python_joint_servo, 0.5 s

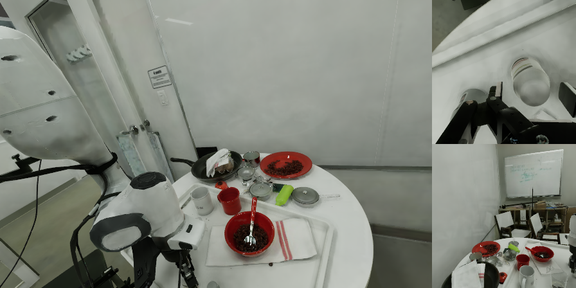R joints -14 22 1 -155 10 176 -7, 361 -100 49, -2 -1 -100, 28 96 -1, 65. Camera 290 -461 566, 57 72 -39, 70 -68 -24
arm.servo_j([-0.239, 0.383, 0.015, -2.713, 0.180, 3.078, -0.116])
arm.gripper.move(0.065)

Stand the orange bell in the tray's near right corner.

arm.servo_j([-0.245, 0.407, 0.022, -2.701, 0.185, 3.105, -0.131])
arm.gripper.move(0.068)
